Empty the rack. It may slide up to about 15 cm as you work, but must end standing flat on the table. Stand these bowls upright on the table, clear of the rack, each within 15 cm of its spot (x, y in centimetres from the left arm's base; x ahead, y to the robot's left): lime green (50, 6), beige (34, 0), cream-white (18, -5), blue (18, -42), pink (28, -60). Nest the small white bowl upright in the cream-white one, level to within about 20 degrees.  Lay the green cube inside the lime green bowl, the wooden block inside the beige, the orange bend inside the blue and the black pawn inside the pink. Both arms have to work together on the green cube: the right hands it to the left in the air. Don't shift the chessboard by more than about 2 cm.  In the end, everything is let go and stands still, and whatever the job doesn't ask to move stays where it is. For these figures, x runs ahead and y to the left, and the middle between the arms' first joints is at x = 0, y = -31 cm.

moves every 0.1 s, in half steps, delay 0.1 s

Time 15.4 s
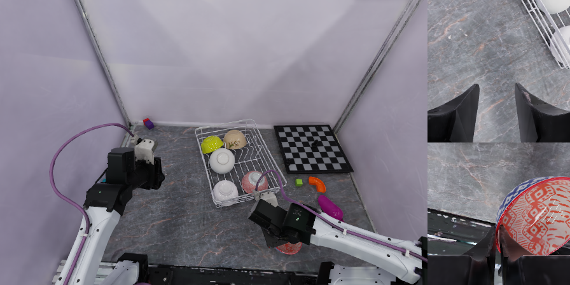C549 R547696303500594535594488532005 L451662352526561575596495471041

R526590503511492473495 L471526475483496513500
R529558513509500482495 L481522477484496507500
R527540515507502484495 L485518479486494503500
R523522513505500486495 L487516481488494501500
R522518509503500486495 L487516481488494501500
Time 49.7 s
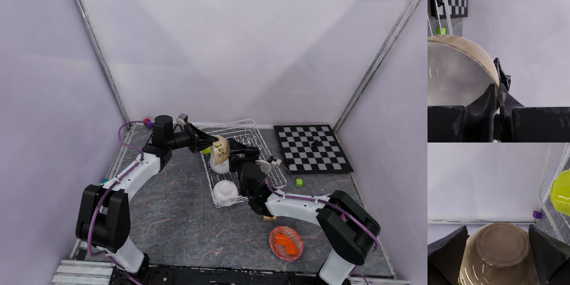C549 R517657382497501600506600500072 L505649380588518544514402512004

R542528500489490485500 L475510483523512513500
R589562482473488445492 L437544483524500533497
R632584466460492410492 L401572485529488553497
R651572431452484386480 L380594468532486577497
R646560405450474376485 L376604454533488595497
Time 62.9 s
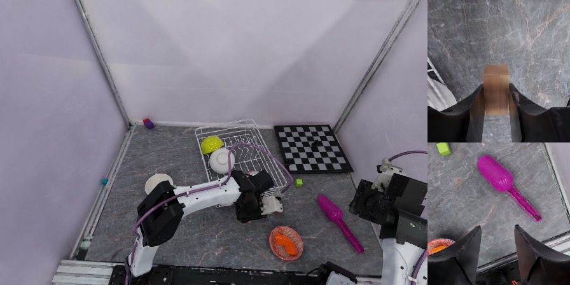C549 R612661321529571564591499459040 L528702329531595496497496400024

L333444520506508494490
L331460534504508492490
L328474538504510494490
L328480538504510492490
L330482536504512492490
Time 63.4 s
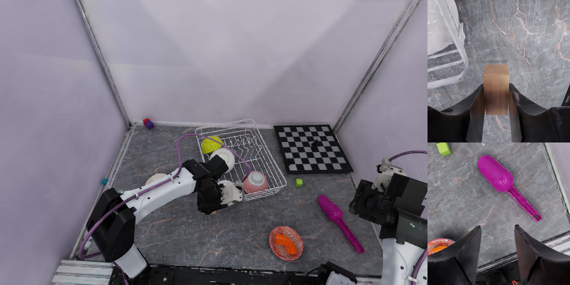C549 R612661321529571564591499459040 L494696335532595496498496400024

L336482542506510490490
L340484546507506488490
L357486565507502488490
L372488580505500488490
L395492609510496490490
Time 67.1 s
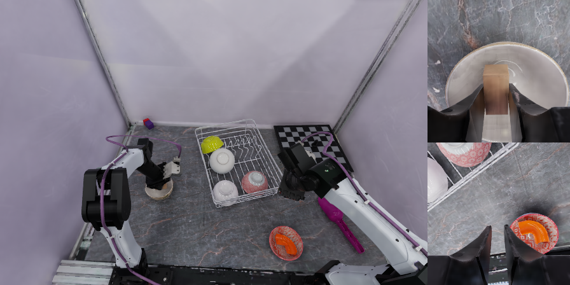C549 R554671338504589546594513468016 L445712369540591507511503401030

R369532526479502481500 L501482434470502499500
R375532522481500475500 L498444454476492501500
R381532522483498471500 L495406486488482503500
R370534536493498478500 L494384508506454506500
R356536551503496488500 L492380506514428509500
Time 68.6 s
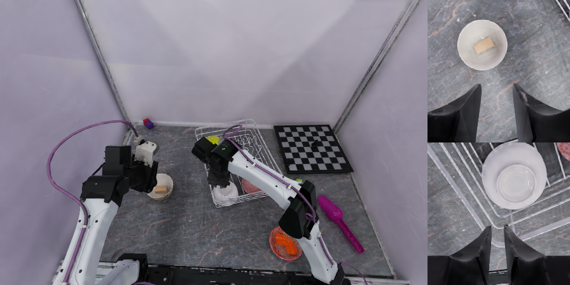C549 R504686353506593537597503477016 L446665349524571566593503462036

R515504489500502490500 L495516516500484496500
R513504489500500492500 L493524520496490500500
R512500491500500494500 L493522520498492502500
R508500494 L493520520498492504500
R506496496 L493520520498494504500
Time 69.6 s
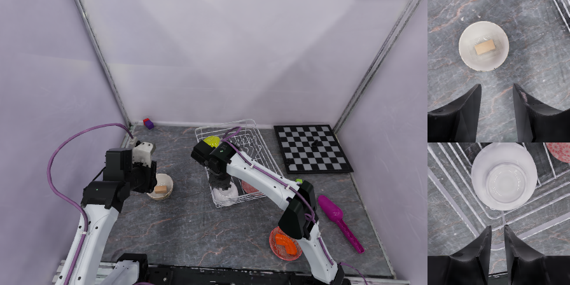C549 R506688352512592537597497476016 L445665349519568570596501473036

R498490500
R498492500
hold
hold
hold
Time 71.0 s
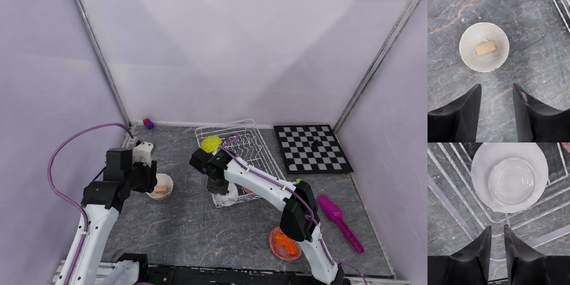C549 R505696349512592537597496476016 L445665349519568571596501473036

R482502467504504506500
R480496463504506506500
R475502449500504506500
R473510435
R470516421492500502500
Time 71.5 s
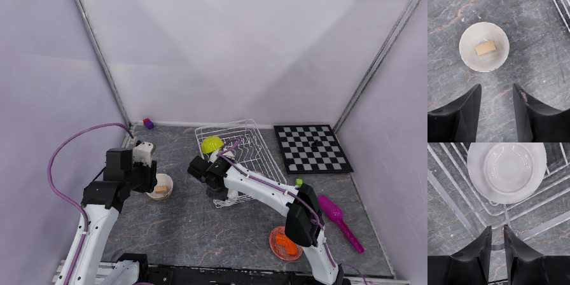C549 R504695346513590542596498473015 L445665349519568571596501473036

R468520409488498503500
R465524402484498503500
R467528397480498501500
R471532395478498499500
R475538393476498497500
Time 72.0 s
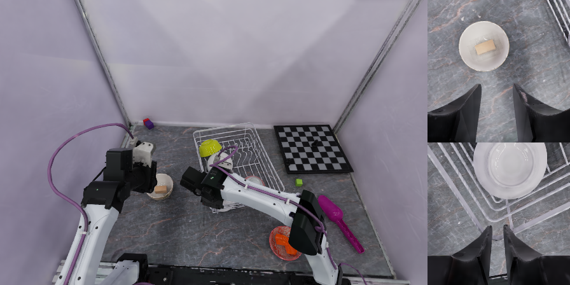C549 R499692338511587547596503472015 L445665349519568570596501473036

R477540389476498497500
R478542385474496495500
R478544383474496495500
R482548381472494491500
R485550393472494491500
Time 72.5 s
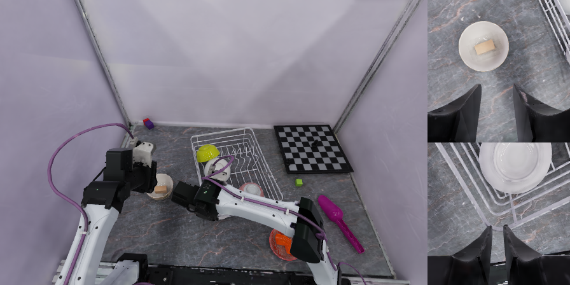C549 R494691326509587548596505474015 L445665349519568570596501473036

R492540428482496491500
R505538472488498491500
R510536496489498489500
R534530508487498481500
R559522519485500473500
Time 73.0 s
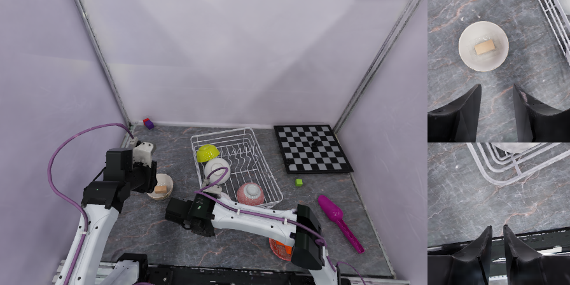C549 R491693315506590542597504478015 L445665349519568570596501473036

R559488525485502475500
R550454530487504481500
R513438529492502494500
R489450523496500502500
R493492512494498494500
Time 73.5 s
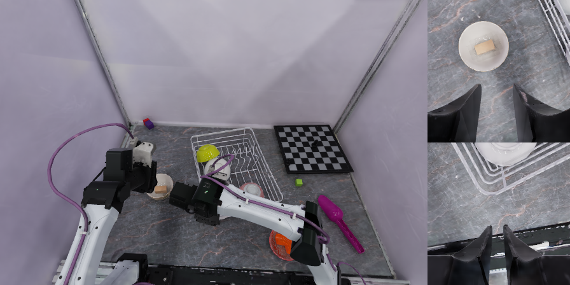C549 R495681320507591542597503476015 L445665349519568570596501473036

R500524506489498489500
R508538504489498485500
R508538502489498487500
R504534502491498488500
R502532502492498490500
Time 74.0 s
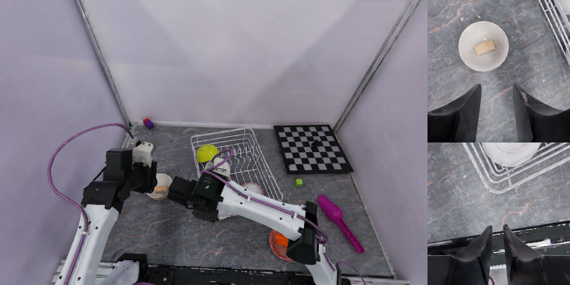C549 R494678321507591542597504476015 L445665349519568570596501473036

R502530502492500490500
R502518504494500494500
R502506504
R502496502
R500494500
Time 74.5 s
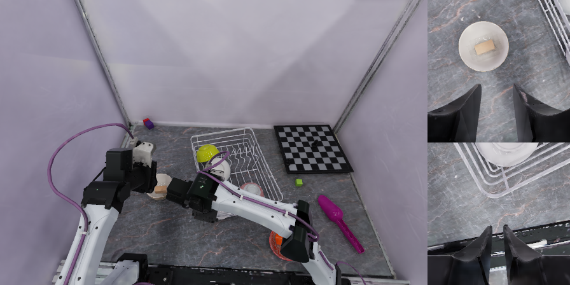C549 R494683321511592538597498477015 L445665349519568570596501473036

R498494498
R498494500
R500496500
hold
hold
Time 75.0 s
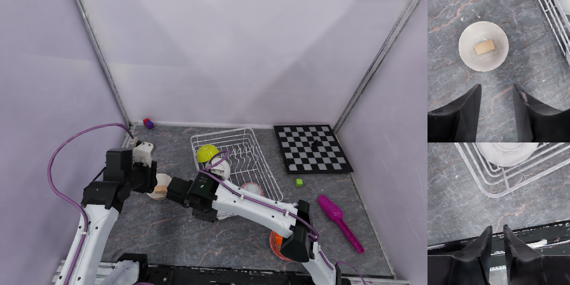C549 R494682321511592538597498477015 L445665349519568570596501473036

hold
R498500498494484500500
R498500496488466499500
R525498523478442499500
R555496551470424499500
R589490596472424505500
R600476625481428517500
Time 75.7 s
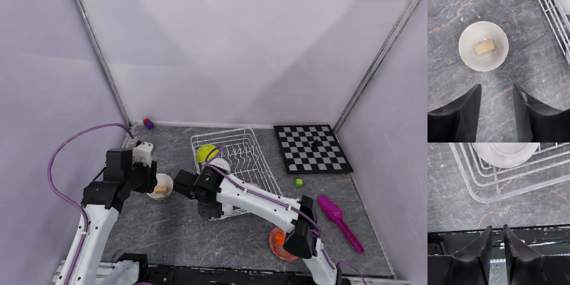C549 R500684324508596528600492500015 L445665349519568570596501473036

R591492610491450518500
R576512584497468516500
R542526538496478510500
R512530505496482506500
R492514496500488506500
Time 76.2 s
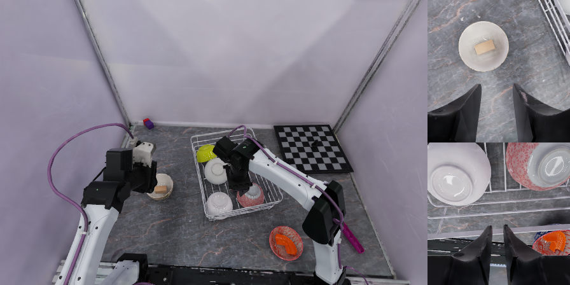C549 R521685342501598519599496516015 L445665349519568570596501473036

R488502499502492508500
R486492503504496510500
R488490501504496508500
R488490501504498508500
R490490500504498508500
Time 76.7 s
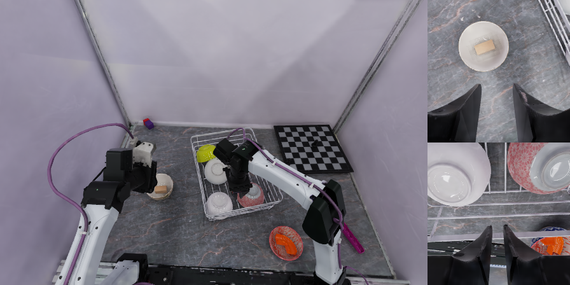C549 R521688341500599516598497521015 L445665349519568570596501473036

R490492500504498508500
R492494498502498506500
R494498500
hold
hold
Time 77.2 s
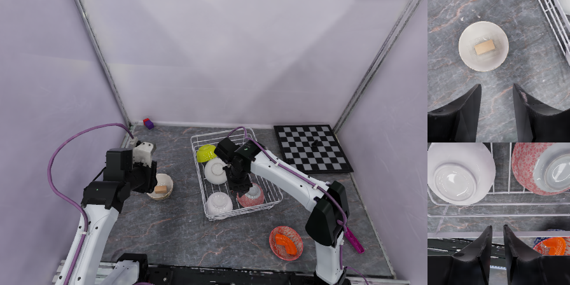C549 R520687342496598518598500522015 L445665349519568570596501473036

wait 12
R492504506502500502500
R485506513506502504500
R479526515506502506500
R475544515506502506500
R488560499502502500500
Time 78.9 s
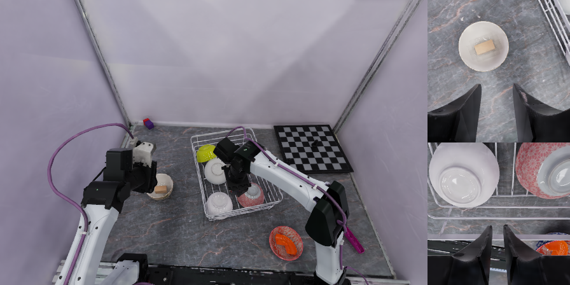C549 R519688342494598520597501522015 L445665349519568570596501473036

R499560486500504498500
R505542476
R507520470502506500500
R502494468506508504500
R500476466510508508500
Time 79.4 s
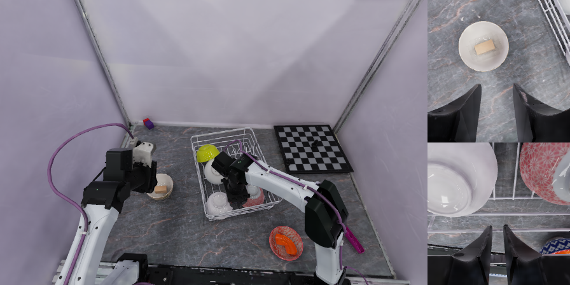C549 R520700336499599514597497524015 L445665349519568570596501473036

R504472460510508508500
R510476449508508506500
R517484433500508502500
R522488419494508498500
R526492411490506496500
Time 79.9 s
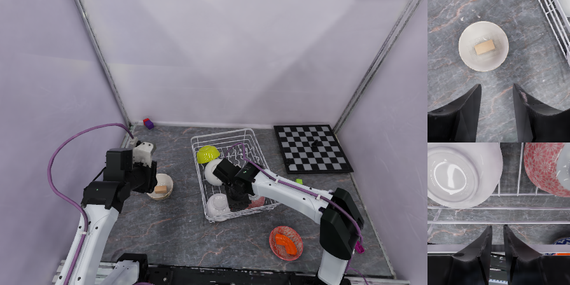C549 R519698333494597524597500523015 L445665349519568570596501473036

R530496410488504495500
R530500420488502495500
R529502431488502493500
R528502451486500491500
R526504465484498491500
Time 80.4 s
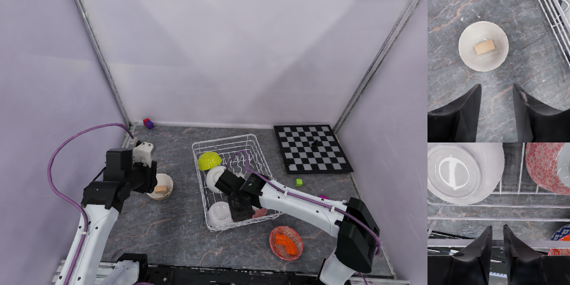C549 R521696323493597525597501523015 L445665349519568570596501473036

R537496476479500483500
R547486484475502477500
R538450494477502481500
R524422505483504487500
R507416514492504498500
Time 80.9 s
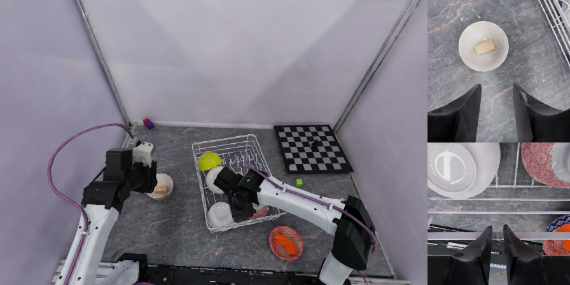C549 R522692322497598520597498524015 L445665349519568570596501473036

R495426522500504504500
R503462514
R508488508
R512500503496504496500
R510500506
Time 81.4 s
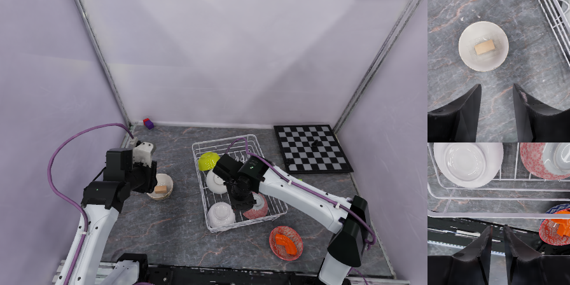C549 R520682324495598520597500524015 L445665349519568570596501473036

R508498508
R508498508
R506498508
R502498506
R498498504
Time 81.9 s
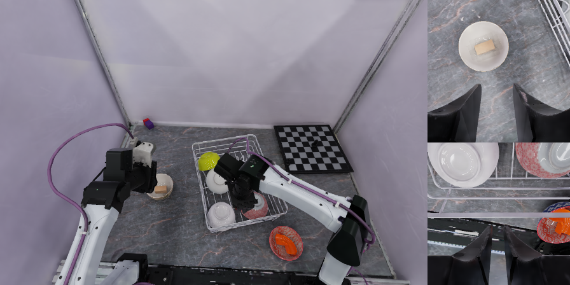C549 R522682325497598519597499522015 L445665349519568570596501473036

hold
hold
hold
hold
R484498509500490508500
R469496516501482516500
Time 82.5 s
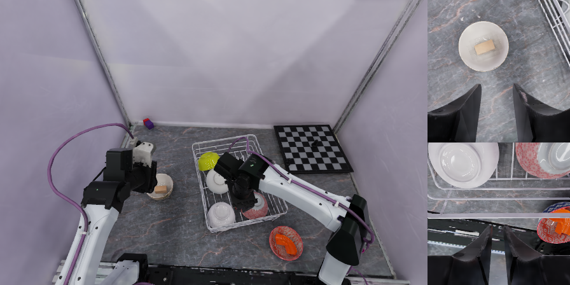C549 R521682325496598519597499522015 L445665349519568570596501473036

R445490559506472534527
R425486600510466548527
R415480646521464559540
R410476673529462565530
R407472681539458564525
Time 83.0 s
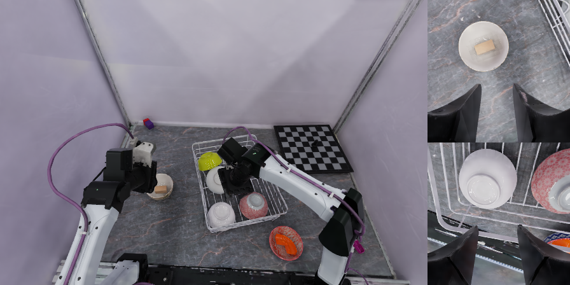C549 R515681339476595519593517534055 L445665349519568570596501473036

R401464685547456564509
R401462683555452561500
R403460681561452559500
R409460681569454555500
R411458681573456551500
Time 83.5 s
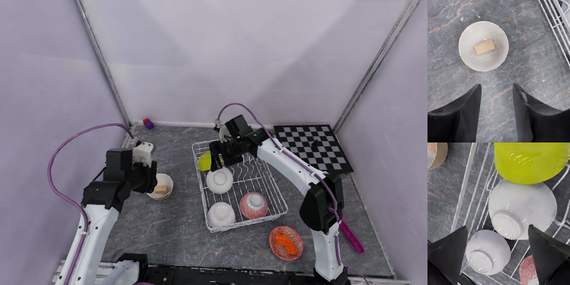C549 R502680373443577530575534556071 L446665349519568570596501473036

R424472660568466543500
R435484639562474535500
R460504580541482522500
R476512539525486515500
R485496513517490511500
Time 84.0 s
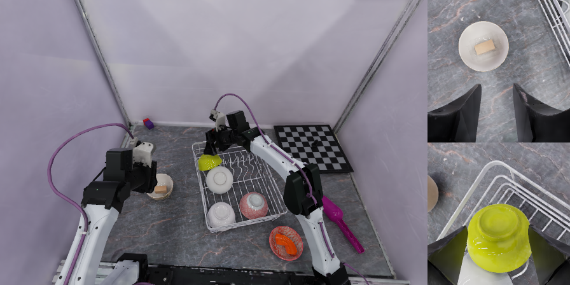C549 R494686397427557538561528574071 L446665349519568570596501473036

R486488505512492509500
R490482504512494507500
R490476504512494509500
R490476504510496508500
R490478504510496508500
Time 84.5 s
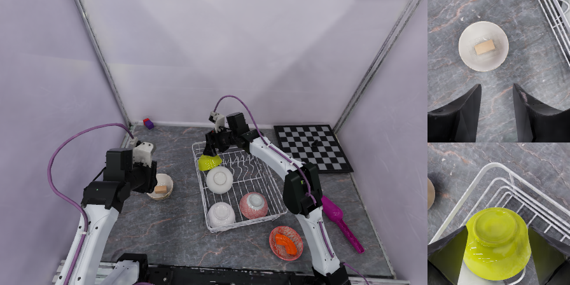C549 R493688398426555538559528576071 L446665349519568570596501473036

R492472504510496508500
R494476504508498506500
R496478500506498504500
R498476500
R500478500
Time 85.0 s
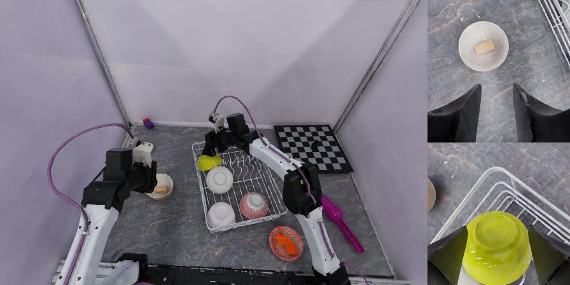C549 R492688399424553538557527577071 L446665349519568570596501473036

R502482498
R502486498
R500490498
hold
R500506500
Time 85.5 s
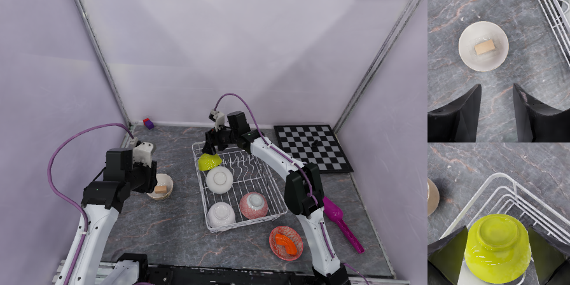C549 R492685399423551539557526578071 L446665349519568570596501473036

R500508500
R500508500
R500508500
R500508500
R500508500
R500508500
R500508500
R500508500
R500506500
R500506500
R500506500
R500504502
R500504502
R496500508502502502500
R493496514506504506500
R481508517508504508500
R469520520510504510500
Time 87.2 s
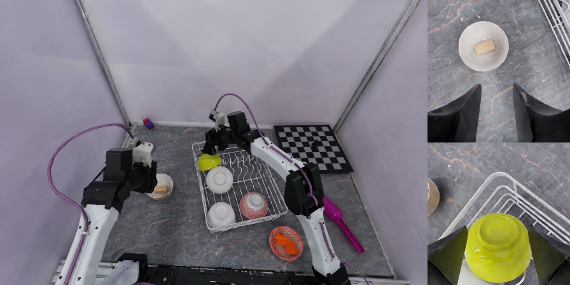C549 R492684399423550539557526578071 L446665349519568570596501473036

R473542511506502506500
R478568499
R485578487492502498500
R491572480490502496500
R489550483494502498500
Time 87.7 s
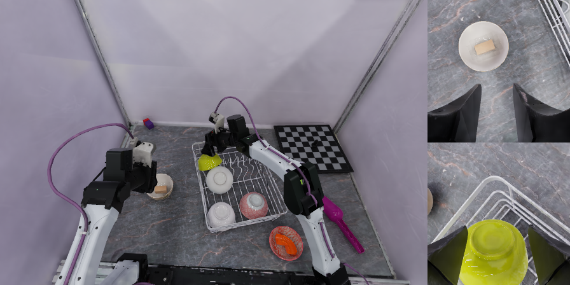C549 R491688401422547541557524579071 L446665349519568570596501473036

R489534487
R487524489
R486512493
R488512493
R488510493
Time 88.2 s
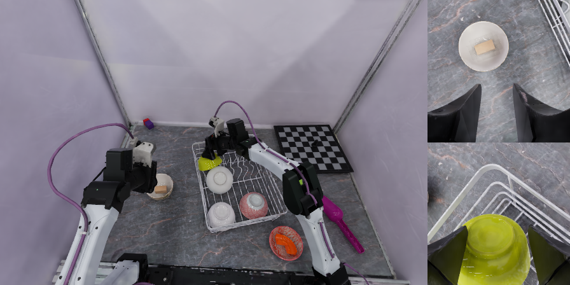C549 R491693399423549541557525578072 L446665349519568570596501473036

R490510490
R494508492
R498504496
R500494504
R502492506
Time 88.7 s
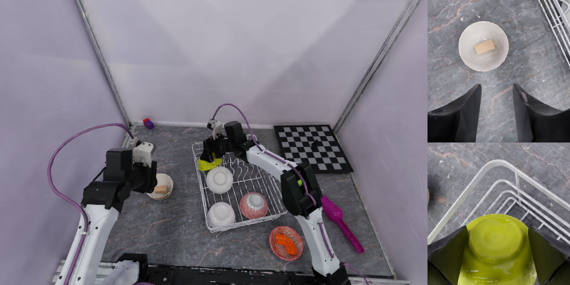C549 R489695398423550540557526578072 L446665349519568570596501473036

R502494504
R502494504
R502494504
R502494504
R502494504
R502494504
R502494502
R502494502
R502494502
R502494502
R500494502
R500494502
R500496502
R500496502
R498496500
R498496500
R498494502
R500494502
R500498500
R502504496
R502506496498500500469
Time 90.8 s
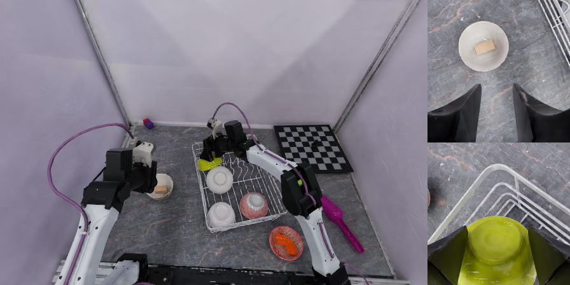C549 R489694398423549541557525578072 L446665349519568570596501473036

R502506496498500500469
R502506496498500500477
R504508498498500498484
R504508498498500498484
R502508498498500498484
R502506496
R502506496
R500502500502500500490
R498496504504500502490
R496490508506500504490
R495484512510500506490
R493484512510500506490
R493484512510500506490
R493484512510500506490
R493484512510500506490
R493484512510500506490
R493484512510500506490
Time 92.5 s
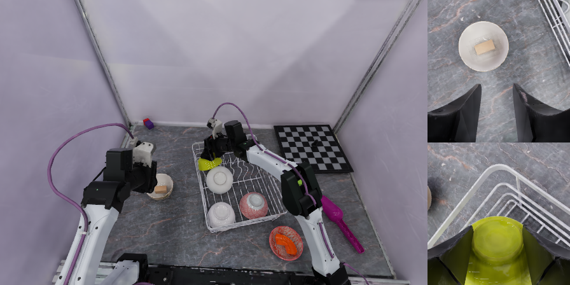C549 R489694398422548540557526578058 L446665349519568570596501473036

R495484512510500506490
R494484510508500506490
R496486510508500504490
R496486508506500502490
R496488506
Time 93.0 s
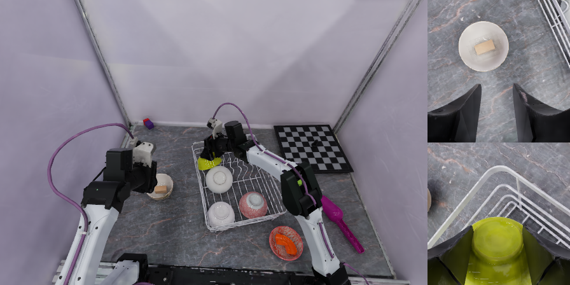C549 R489694399422546541556525579058 L446665349519568570596501473036

R498488506
R500492504
R500494502
R500494500
R500494500
R500494502
R500494502
